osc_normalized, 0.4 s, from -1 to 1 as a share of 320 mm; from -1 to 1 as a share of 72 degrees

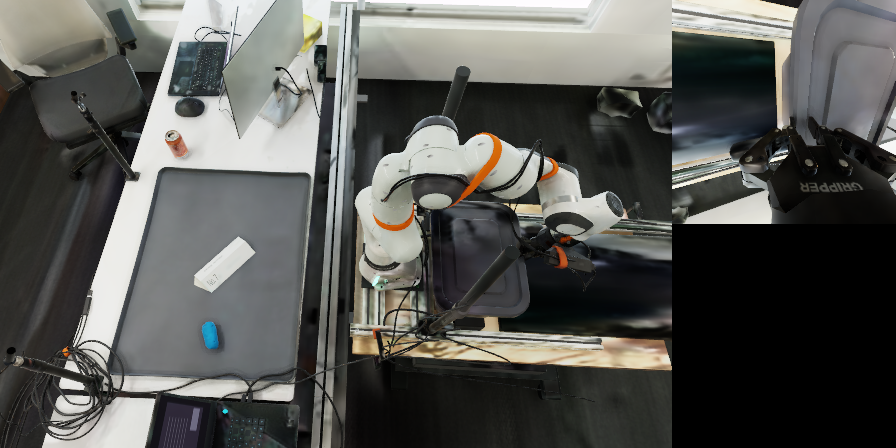R 433 -21 220, -29 -2 -96, -96 1 29, 30. Camera -118 -581 1463, -3 46 -89, 100 6 0

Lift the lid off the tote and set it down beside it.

[-0.012, 0.001, 0.078, 0.000, -0.001, 0.004, 1.00]
